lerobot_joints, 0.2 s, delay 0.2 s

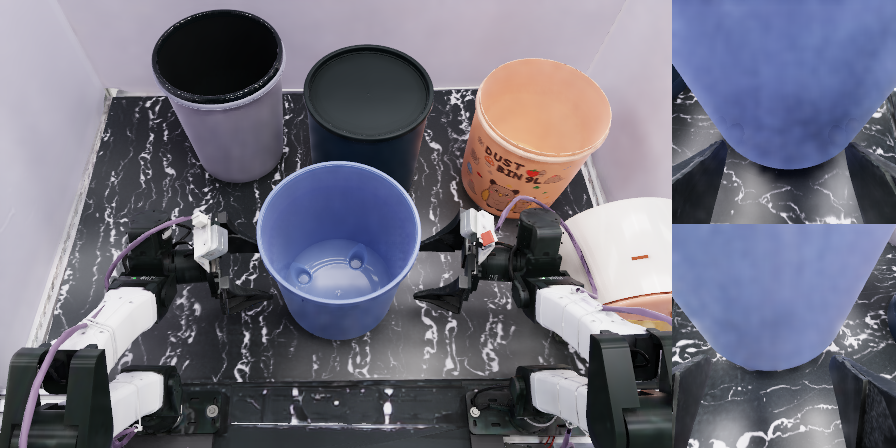R joints 3 68 18 20 -79 -27, 212 -131 141, 13 99 -10, 99 -13 -1, 86. L joints -1 65 20 12 79 30, 208 142 144, 14 -99 -9, -99 -14 3, 88. Camera -182 14 958, 51 0 -86, 1 -100 0
{"right_j1.pos": 3.4, "right_j2.pos": 67.7, "right_j3.pos": 18.5, "right_j4.pos": 20.4, "right_j5.pos": -78.5, "right_j6.pos": -27.1, "right_grip.pos": 98, "left_j1.pos": -1.1, "left_j2.pos": 64.6, "left_j3.pos": 19.7, "left_j4.pos": 12.1, "left_j5.pos": 79.4, "left_j6.pos": 29.7, "left_grip.pos": 100}

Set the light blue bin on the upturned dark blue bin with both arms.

{"right_j1.pos": 5.0, "right_j2.pos": 70.2, "right_j3.pos": 19.6, "right_j4.pos": 23.2, "right_j5.pos": -76.9, "right_j6.pos": -25.0, "right_grip.pos": 98, "left_j1.pos": 0.2, "left_j2.pos": 69.4, "left_j3.pos": 24.3, "left_j4.pos": 3.7, "left_j5.pos": 80.9, "left_j6.pos": 38.8, "left_grip.pos": 100}
